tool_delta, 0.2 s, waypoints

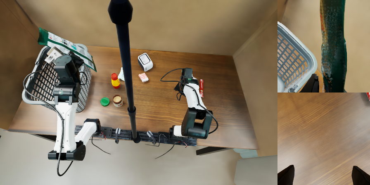R 318 863 468, 26 91 32, 78 0 -62, 69. L -320 539 490, -33 17 93, 72 -59 36, 8. Camera 988, 1 88 47, 100 -2 0

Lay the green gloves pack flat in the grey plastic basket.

R500500500500500500501 L574475500525513530494
